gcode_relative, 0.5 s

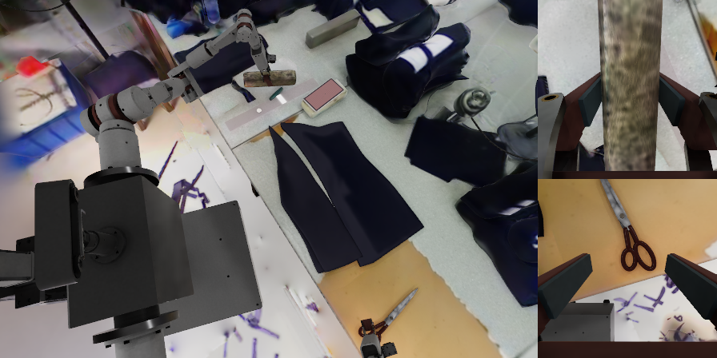R 614 -398 127, 38 0 -93, 0 -100 0, 78. L 554 625 91, 25 -6 -97, -19 -98 1, 51. Base. Camera 350 -135 1093, 8 31 -95, 97 -26 0

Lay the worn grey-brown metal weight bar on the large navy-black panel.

T2 G91 G1 X-12.4 Y-81.8 Z9.6 A0.2 B-0.1 C-8.6 S8.9
